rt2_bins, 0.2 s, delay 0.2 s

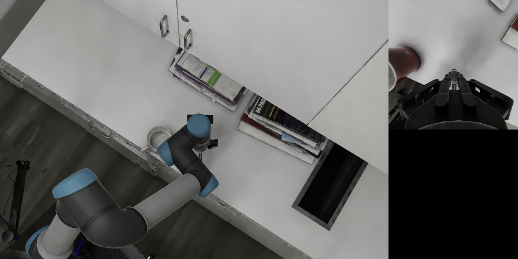R 628 31 67, -4 -7 -100, 66 -75 2, 15. Camera 360 -188 1927, 16 15 -98, 68 -73 0

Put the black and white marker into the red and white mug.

0 123 146 165 151 85 104 255
